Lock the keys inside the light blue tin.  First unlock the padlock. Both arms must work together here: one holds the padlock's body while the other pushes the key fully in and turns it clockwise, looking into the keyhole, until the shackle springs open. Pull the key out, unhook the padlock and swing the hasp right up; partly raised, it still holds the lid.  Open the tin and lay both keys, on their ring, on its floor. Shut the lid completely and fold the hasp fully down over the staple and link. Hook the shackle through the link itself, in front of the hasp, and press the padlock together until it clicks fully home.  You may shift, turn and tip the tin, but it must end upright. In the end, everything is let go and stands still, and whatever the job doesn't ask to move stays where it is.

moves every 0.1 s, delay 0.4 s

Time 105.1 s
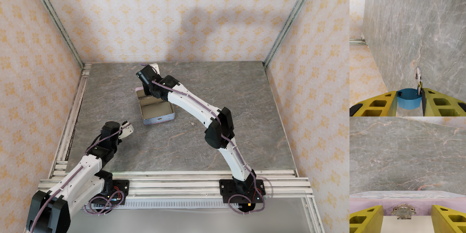C560 R470689401482570570597499526045 L423717361480560577537578449023

R528480471493482498495
R532487470491477496494
R537494472490475496500
R526496478492480498500
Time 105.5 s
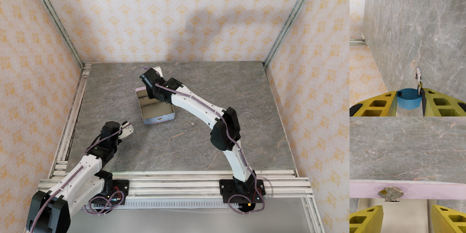C560 R476690396484572568596495528044 L423717361480560577537578449023

R522501477492479498495
R522504475491477498495
R520504476492480498500
R524504479492480499500
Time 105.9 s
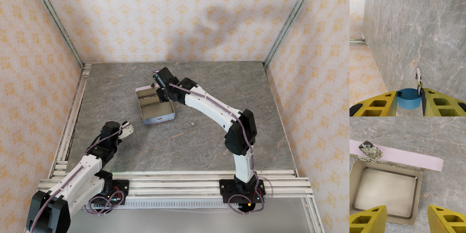C560 R487689390478578559589491544038 L423717361480560577537578449023

R525507478492479499500
R523508477492480499500
R522512479492480499493
R521515479491478499493
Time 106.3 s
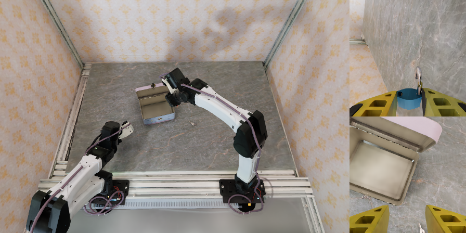C560 R496694386475583549580490559033 L423717361480560577537578449023

R519515479491480500500
R518518481491479500500
R517521481491478499500
R514520482492480500500
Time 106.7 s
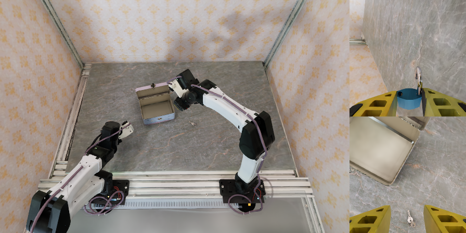C560 R505700383473588539569490571029 L423717361480560577537578449023

R512526484491480500492
R509532486490481500492
R507537488490481500500
R503531489491486500500
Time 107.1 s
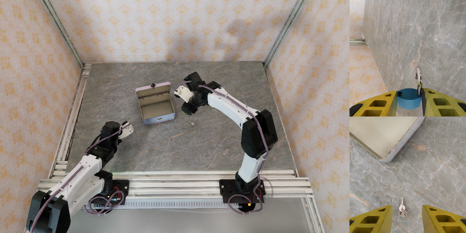C560 R513709381473592528556492582027 L423717361480560577537578449023

R500527490492490502500
R497522492494493504500
R497522493494495505500
R497522493494497504500
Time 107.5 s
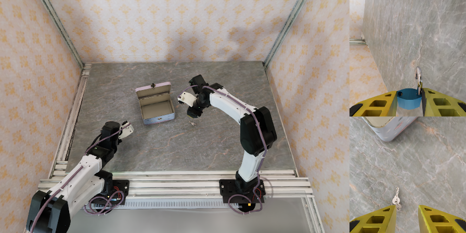C560 R518718379474595519542494590019 L423717361480560577537578449023

R496519493494497504500
R495515493494498504500
R496513492494498504500
R497513491494498504500
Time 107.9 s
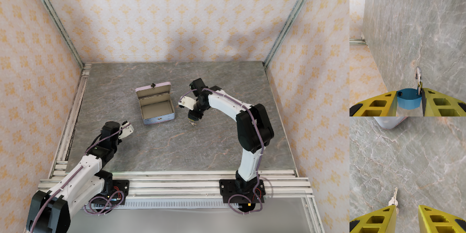C560 R519725380475595516537494593019 L423717361480560577537578449023

R498514490493498504500
R498514490493499504500
R498512490493499504500
R497508489493499504500
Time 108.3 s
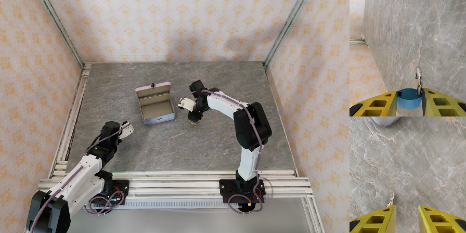C560 R519729381474595516535494593019 L423717361480560577537578449023

R497506490493499504500
R497505489493499504500
R497505489493499504500
R497504489493499504500
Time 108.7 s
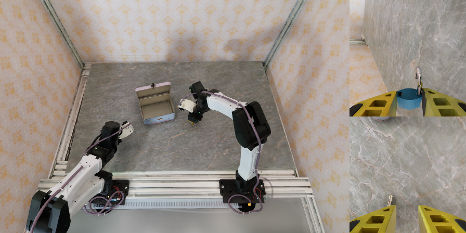C560 R519731381475595516535494594019 L423717361480560577537578449023

R497504489494499504500
R498503490495499503500
R500502492496500501500
R500501495
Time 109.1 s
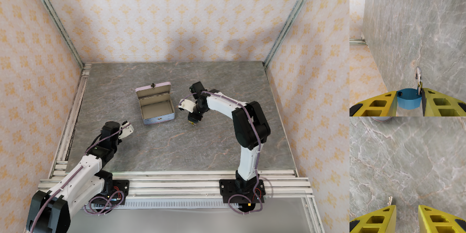C560 R519732381473595515535495594019 L423717361480560577537578449023

R501500497
R501500498
R502500498
R501500499
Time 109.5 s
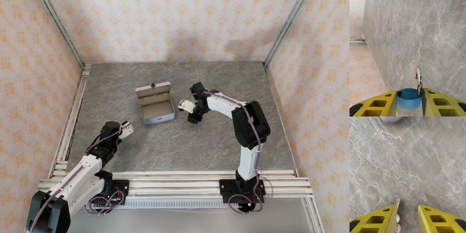C560 R518732379470595512534499594019 L423717361480560577537578449023

hold
hold
hold
hold
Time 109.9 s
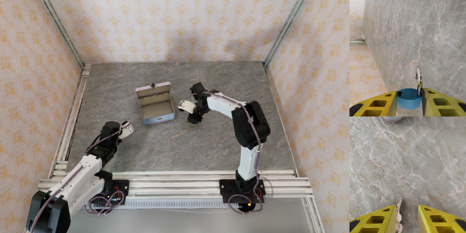C560 R518732378470595511534500594019 L423717361480560577537578449023

R499502499500507500500
R498504498500513500500
R498506496500518500500
R496505498502521500500
R494502504505516500500
R494500508507511501500
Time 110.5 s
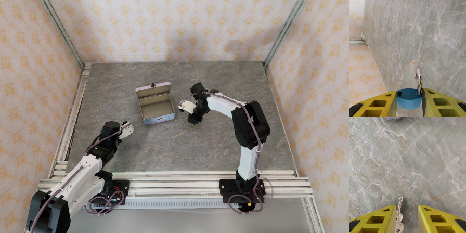C560 R519733378471595510536502593019 L423717361480560577537578449023

R495501508506506501500
R497503506505503500500
R498505504504502499500
R499505503504501498500
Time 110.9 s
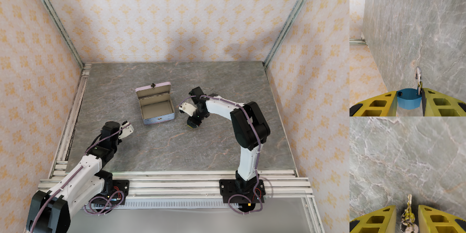C560 R519736375474596510551505586019 L423717361480560577537578449023

R499505503504501498500
R499505503504500499500
R498505503504500499500
R498505503504500499500
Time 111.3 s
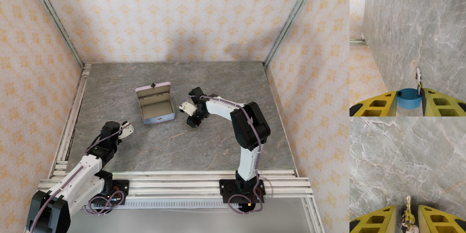C560 R519736375474596511554505584019 L423717361480560577537578449023

R499505503504500498500
R499505503504500498500
R499505503504500498500
R499505503504500499500
R498503503505500499500
R498501502505500499500
R498499503506500499500
R497498502505500500500
R496498504505500500500
R494498506505500500500
R494500505505500499500
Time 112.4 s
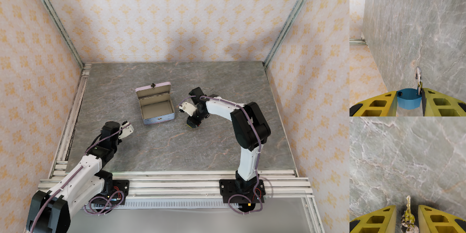C560 R519736375474596512554504584019 L423717361480560577537578449023

R495502505504500499500
R495502505504500499500
R495502505504500500500
R495502505504500500500
R495502505504500500500
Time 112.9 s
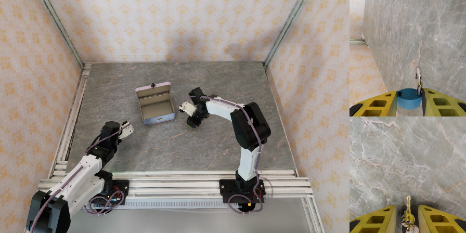C560 R519736375474596513554504584019 L423717361480560577537578449023

R495502505504500500500
R495502505504500500500
R495502505504500500500
R495502505504500500500
R496499504504500500500
R497497503504500500500
R497495503505500500500
R498494503505500500500
R496494504505500500495
R494495506505500500495
R494494506505500500500
R494494506505501500500
R495494507505501500500
R496494507505501500500
